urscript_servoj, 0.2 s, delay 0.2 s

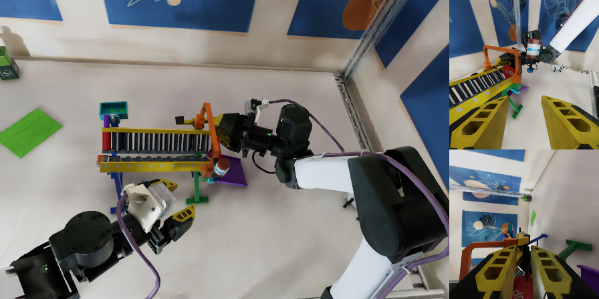R joints 13 107 48 49 -53 76, 409 -77 145, 40 91 -13, 4 -16 -99, 18. L joints -58 67 22 35 -7 0, 214 -2 187, 61 -77 -17, -79 -62 0, 46. Camera -1 -2 699, 53 -14 -84, -8 -99 12
servoj([0.2244, 1.8689, 0.8305, 0.8514, -0.9190, 1.3215]) # right
rq_move(205) # right
servoj([-1.0165, 1.1640, 0.3925, 0.6048, -0.1135, 0.0001]) # left
rq_move(128) # left

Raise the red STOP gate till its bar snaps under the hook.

servoj([0.2145, 1.8799, 0.8124, 0.8738, -0.9342, 1.3238]) # right
rq_move(207) # right
